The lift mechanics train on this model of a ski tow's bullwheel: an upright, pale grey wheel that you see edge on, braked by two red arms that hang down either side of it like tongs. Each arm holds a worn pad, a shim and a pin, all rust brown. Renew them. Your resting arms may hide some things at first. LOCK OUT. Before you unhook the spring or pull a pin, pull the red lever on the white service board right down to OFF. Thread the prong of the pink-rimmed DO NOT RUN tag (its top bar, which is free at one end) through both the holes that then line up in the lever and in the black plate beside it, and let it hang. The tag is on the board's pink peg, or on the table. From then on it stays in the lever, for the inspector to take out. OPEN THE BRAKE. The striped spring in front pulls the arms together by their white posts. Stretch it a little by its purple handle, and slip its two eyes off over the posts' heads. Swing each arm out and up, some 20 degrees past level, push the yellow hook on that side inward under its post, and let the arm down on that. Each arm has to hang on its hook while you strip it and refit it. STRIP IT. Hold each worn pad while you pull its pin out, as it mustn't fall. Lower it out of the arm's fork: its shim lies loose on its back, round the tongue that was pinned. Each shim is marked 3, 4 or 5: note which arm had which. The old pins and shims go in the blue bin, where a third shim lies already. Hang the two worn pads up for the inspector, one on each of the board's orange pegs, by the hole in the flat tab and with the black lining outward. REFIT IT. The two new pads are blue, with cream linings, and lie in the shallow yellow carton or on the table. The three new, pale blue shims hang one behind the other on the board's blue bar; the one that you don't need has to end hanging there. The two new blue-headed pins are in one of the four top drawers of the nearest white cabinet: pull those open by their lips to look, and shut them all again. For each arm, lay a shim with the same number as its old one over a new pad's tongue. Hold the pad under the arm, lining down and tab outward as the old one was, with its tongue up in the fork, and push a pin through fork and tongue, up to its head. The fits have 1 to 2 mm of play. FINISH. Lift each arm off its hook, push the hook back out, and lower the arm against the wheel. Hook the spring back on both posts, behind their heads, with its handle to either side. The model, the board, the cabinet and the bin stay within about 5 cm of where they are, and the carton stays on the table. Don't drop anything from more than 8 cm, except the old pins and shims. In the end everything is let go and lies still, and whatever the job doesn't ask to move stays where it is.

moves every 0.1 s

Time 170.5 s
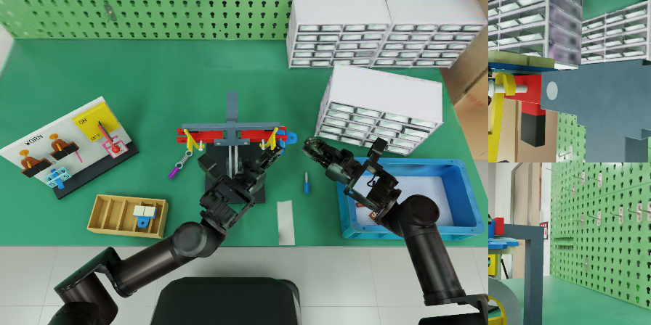C565 R539683346421501561501600501027e601672233 L521679340565501576500400501015e416685247

R503499498 L497500502
R502499499 L497500502
L497500502
L497500502
L497500502
L497500502
L497500502
L497500502
L497500502
L498500502501493500490
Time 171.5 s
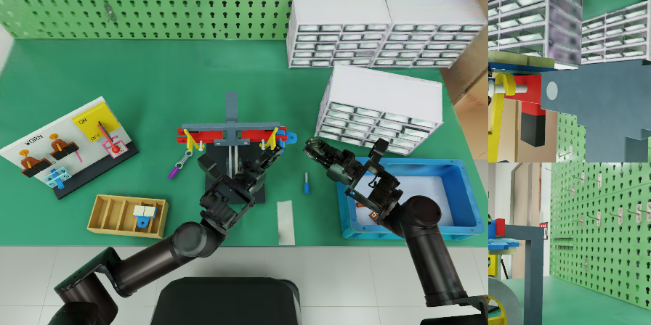C565 R540683346421500561501600501027e601672233 L521679340565501576500400501015e416685247

L498500501501487500490
L498500500499485500490
L498501500499485499490
L499501503500489499490
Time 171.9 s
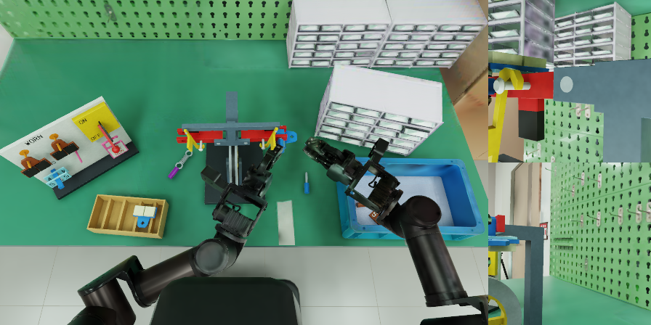C565 R540683346421500561501600501027e601672233 L520679340550500587500400500015e426689244

L499503505499492500490
L498501504500496500490
L497501503e499498504
L497501503e497498504
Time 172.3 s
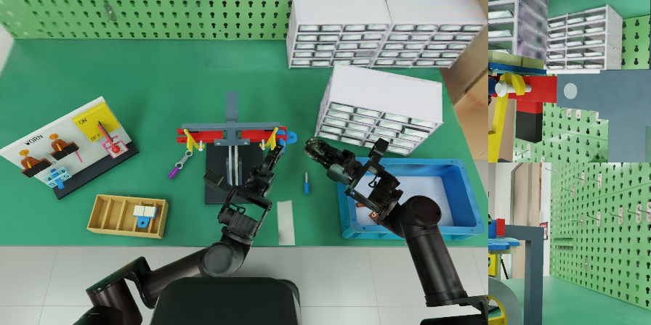C565 R540683346421500561501600501027e601672233 L521679340544500590500400501015e430690244

L497500503
L497500503
L497500503
L497500503
L497500503
R501504491502503504500 L497500503500499501514
R502509483505506507500 L497500503500499501510
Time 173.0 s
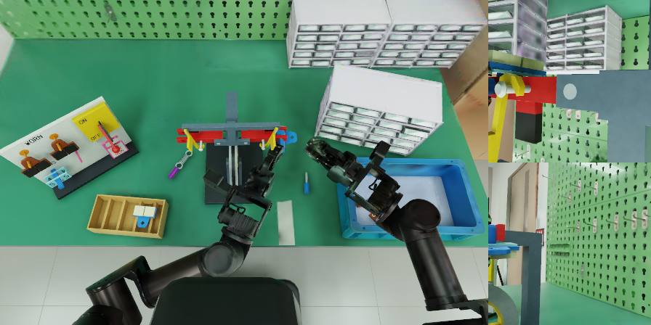C565 R541682345422497563499600503027e601673231 L521680341544501590500400501016e429690244

R496518466506514510500 L497500491500499500507
R491519454507522513500 L498500479
R475509460499523507500 L499502460501499504500e491505487
R467494477492523499500 L498507448502498509500e489506483
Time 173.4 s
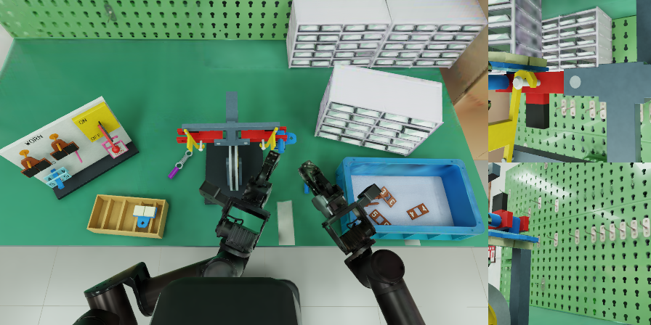C565 R536688332448488584493599510027e591685205 L518679331540501592505400498023e426690241

R469476491493517496500 L487496464501503506500
R472478498492511496500 L475485485499507501500
R481482502495507497500 L471475507500507496500
R486486502497503499500e482508503 L480475515499507493500
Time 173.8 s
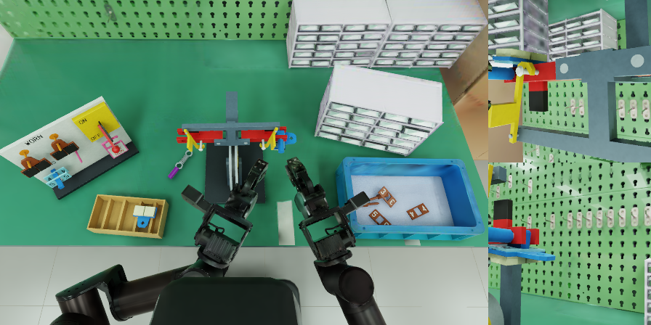C565 R528681331461500592500600501027e579690199 L509674327548502588504400500023e413688240

R494494501 L486479514500505495500
R497495500 L491485509501503497500
L497493503
L501497499
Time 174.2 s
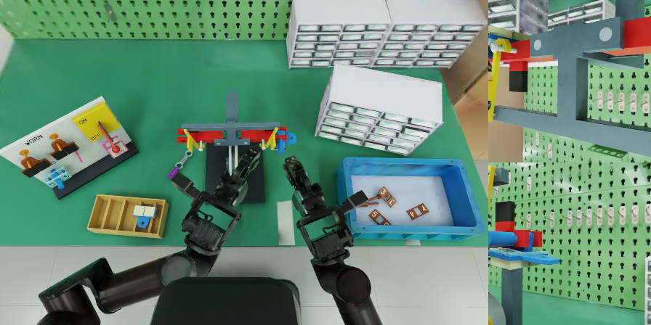C565 R527680331461500592500600500027e577691199 L505670331550500587500400499023e408685241

L503499497
L503500497
L503500497
L503500497
L502500498
hold
